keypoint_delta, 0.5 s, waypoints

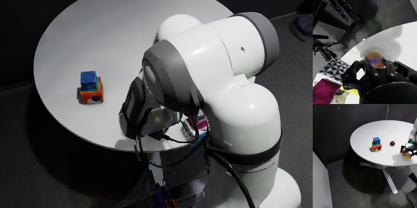R -15 994 523, -1 100 -1, -90 -1 44, 56. Camera 1025, 0 84 54, 100 0 0

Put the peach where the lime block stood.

R501497497465499517537500482
